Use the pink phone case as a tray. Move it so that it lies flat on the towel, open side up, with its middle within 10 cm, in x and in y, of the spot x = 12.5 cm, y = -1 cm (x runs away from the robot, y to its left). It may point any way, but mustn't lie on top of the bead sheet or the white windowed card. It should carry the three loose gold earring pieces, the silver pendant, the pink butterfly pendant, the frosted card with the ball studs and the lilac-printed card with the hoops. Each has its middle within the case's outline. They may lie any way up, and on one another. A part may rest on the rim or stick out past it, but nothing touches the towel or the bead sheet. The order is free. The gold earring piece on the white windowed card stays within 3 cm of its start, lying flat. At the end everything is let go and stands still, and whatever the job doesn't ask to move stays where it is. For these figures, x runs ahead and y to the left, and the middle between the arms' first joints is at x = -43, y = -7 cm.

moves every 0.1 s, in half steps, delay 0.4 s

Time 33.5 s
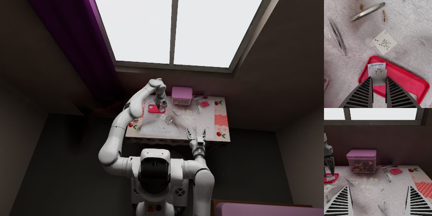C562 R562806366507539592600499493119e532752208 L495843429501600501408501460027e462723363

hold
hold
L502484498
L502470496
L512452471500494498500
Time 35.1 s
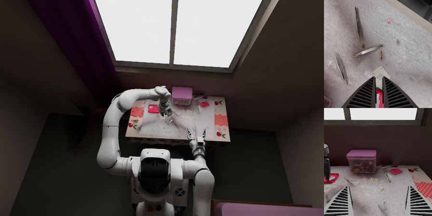C562 R562806366507539592600499493119e532752208 L503836406500600501412501452014e453696363

L513510479
L511510479498498498500e494506504
L509508481e494506504
L505510486500496500500
L505508488
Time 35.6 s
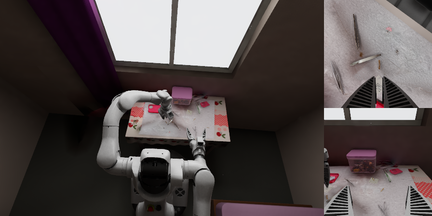C562 R562806366507539592600499493119e532752208 L504839401500600501413500450014e453696362

L507508486
L507506488
L507502490
L506502492
L506500492
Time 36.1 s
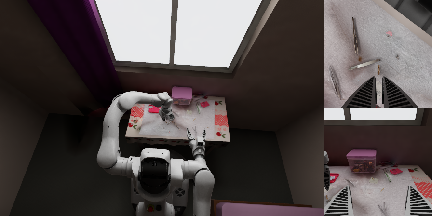C562 R562806366507539592600499493119e532752208 L505840399500600502414501448014e453696363

L506500492
L506500494
L506500496
L504500496
hold
hold
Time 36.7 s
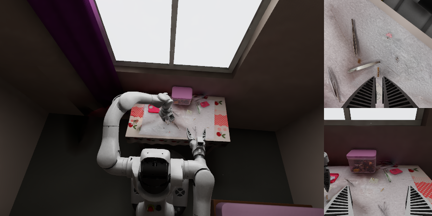C562 R562806366507539592600499493119e532752208 L506841398500600501414501448014e453696363

hold
L504510496
L506518492
L506518492
L502516496
L500516498500502500500
L498514500
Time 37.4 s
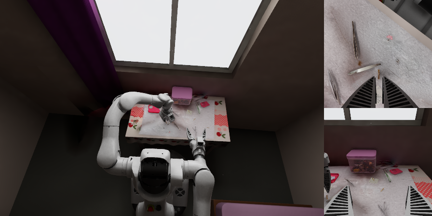C562 R562806366507539592600499493119e532752208 L507842396500600501414501448014e454697363

L498512502
L498510502
L496508502
L496508502
L498508504
